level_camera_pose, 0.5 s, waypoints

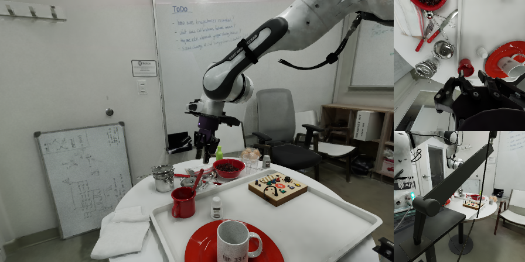R 6 281 655, -21 97 -12, 51 0 -86, 45. Camera 480, -1 26 97, 100 4 0
R502570414479597488551500414045

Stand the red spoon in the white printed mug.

R499582412479597488551500414045
